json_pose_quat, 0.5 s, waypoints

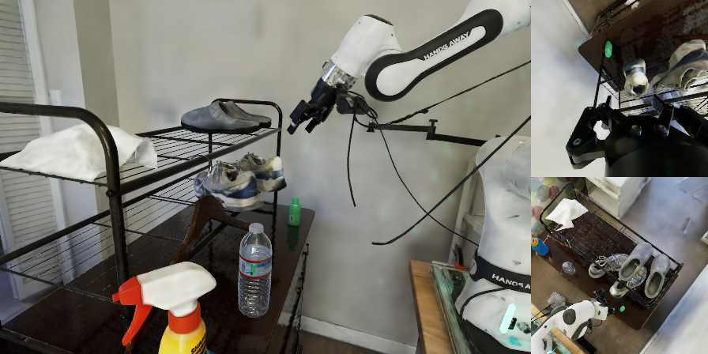R 504 -168 333, 54 -19 -82, 36 93 2, 84. Camera 293 682 443, 33 -90 -28, -93 -35 5
{"arm": {"position": [0.504, -0.168, 0.333], "rotation": [0.294, 0.177, 0.938, -0.043], "gripper": 0.084}}

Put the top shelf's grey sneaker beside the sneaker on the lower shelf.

{"arm": {"position": [0.505, -0.170, 0.331], "rotation": [0.293, 0.182, 0.937, -0.048], "gripper": 0.083}}
